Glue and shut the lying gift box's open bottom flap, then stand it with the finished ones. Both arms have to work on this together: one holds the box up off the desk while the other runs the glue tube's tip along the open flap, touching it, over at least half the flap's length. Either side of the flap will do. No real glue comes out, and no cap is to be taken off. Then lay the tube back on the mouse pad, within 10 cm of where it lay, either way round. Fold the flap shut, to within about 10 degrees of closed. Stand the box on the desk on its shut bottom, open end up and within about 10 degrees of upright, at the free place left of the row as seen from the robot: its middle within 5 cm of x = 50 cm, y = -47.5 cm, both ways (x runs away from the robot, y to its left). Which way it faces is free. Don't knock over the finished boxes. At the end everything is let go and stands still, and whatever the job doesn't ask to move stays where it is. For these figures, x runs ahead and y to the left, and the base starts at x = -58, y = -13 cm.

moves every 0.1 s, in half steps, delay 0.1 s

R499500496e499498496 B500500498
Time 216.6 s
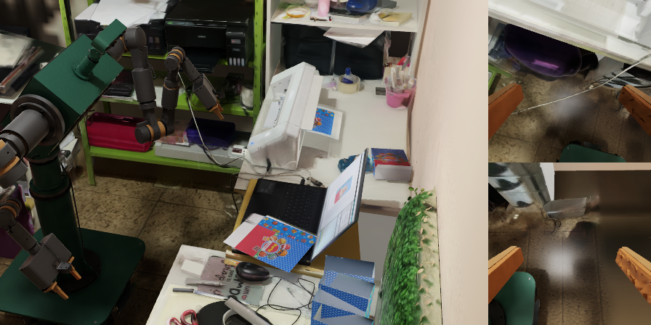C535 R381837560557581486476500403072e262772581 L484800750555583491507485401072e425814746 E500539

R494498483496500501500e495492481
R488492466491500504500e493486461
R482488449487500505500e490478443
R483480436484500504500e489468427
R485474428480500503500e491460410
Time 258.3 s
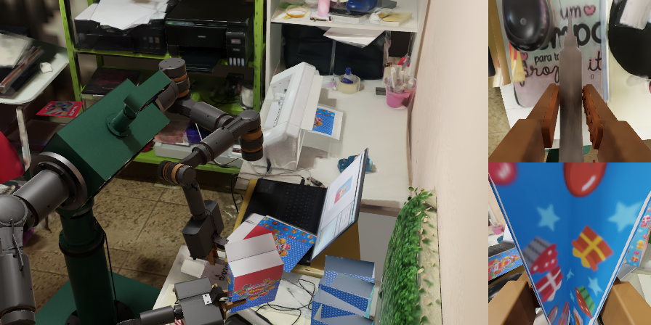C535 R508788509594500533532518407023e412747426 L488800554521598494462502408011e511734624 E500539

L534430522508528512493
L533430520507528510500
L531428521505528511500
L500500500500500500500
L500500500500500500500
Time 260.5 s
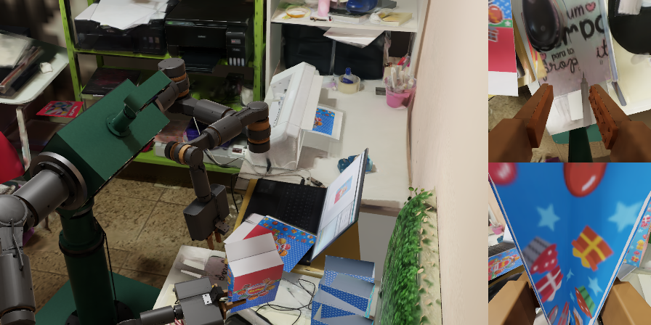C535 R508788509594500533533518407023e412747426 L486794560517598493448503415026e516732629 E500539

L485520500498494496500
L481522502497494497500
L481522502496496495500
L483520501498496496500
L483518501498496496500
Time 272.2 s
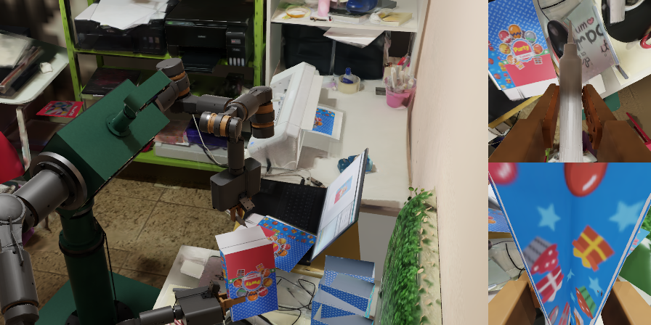C535 R507789509595500532529454416023e416743428 L502770563501600500426501433015e519720634 E500539

R501500502428500475490
R501500502427500473490
R501500502459500486490
R500500500492500497490
hold
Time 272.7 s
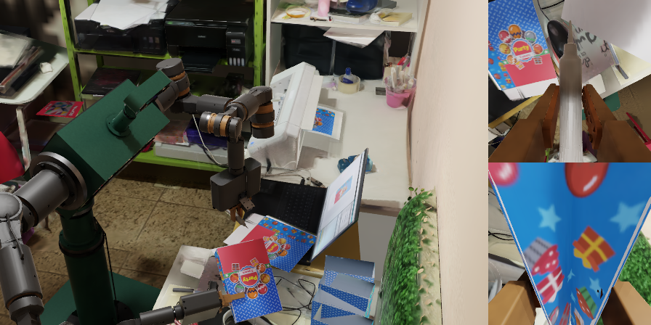C535 R507789509595500533516413453023e420738430 L502770563501600500426501433015e519721634 E500539

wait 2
L504510489e494504492
L513532470e486516478
L514538468e483518477
L506520484e490510487
L501504497
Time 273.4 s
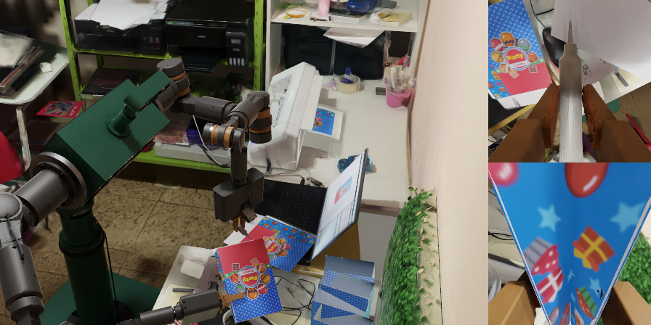C535 R508789509595499532516414452023e420738431 L504776558500600501426500433015e517723631 E500539

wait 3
L499502498
L501504497
L501504497
hold
L499502498
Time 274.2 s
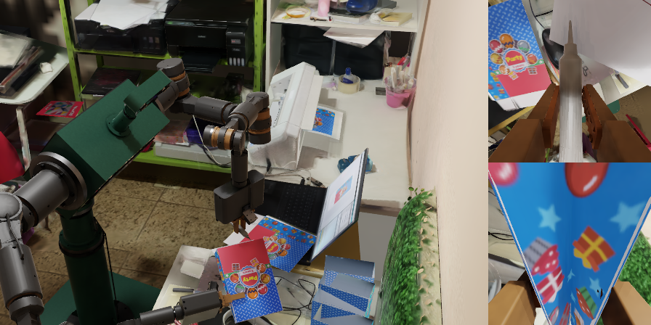C535 R508789509595499532516414452023e420738431 L504776558500600500426500433015e516724631 E500539

L500504496
L500504496
L501504497
L501504497
L501504497
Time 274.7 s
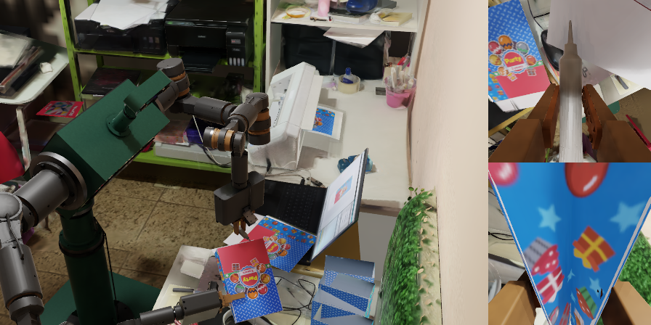C535 R508789509595499532516414452023e420738431 L504777557500600500426500433015e516724630 E500539

hold
L501504497
L500504496
L498504496
L501504497
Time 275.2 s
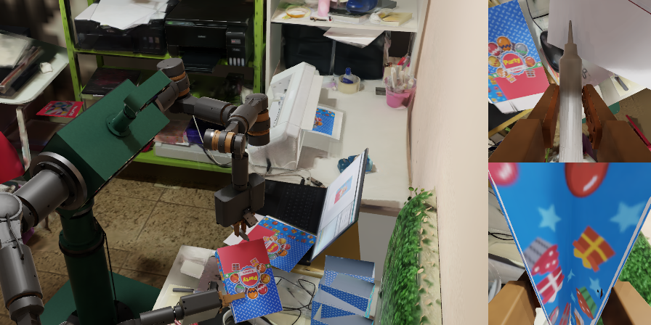C535 R508789509595499532516414452023e420738431 L505778556500600500426500433015e516724630 E500539

L501504497
L501504497
hold
L501502497
L500504496502502499490
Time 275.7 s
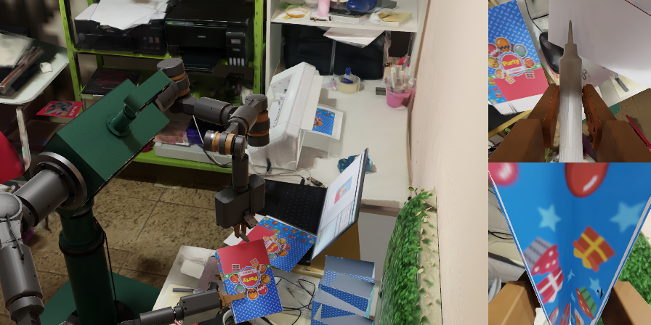C535 R508789509595500532516413453023e420738431 L505779556500600500426500433015e515725629 E500539

L500504496
L500500500
L500500500
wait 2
L495500498
L489500496
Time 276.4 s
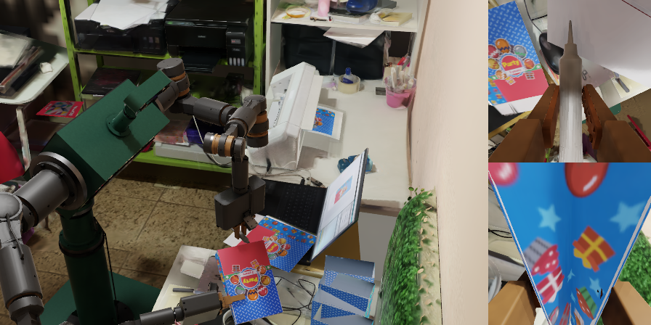C535 R508790509595500532516413453023e420739430 L505779555501600501426501433015e514725628 E500539

L483502492
L479502492
L476500491
L476500491
L474502492
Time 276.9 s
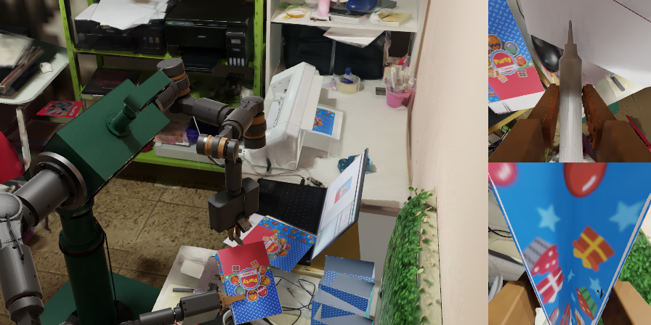C535 R507790509595500532516413453023e420739430 L500780553501600501426501433015e512725626 E500539

L474504492
L474502492
L476500491
L476500491
L476502491
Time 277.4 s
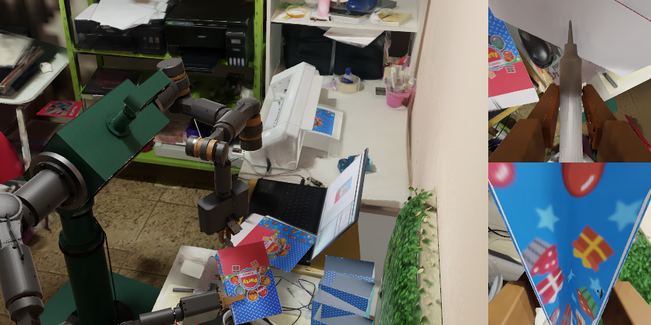C535 R507790509595500532516413453023e420739430 L493780551501600501426502433015e509724623 E500539

L476502491
L474500492
L474502492
L476502491
L476502491
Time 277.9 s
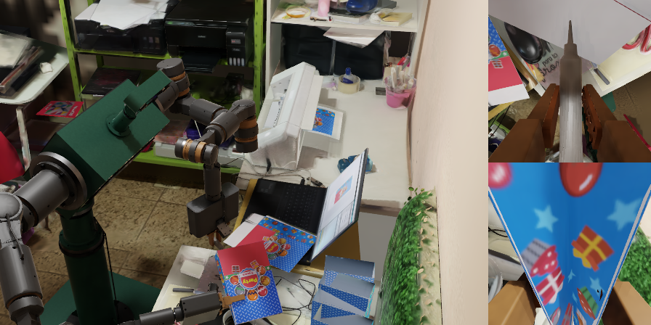C535 R507790508595500532516413453023e420739430 L488780549501600501426502433015e507724621 E500539

L476502491
L481490506
L486478524
L486464541
L482456554
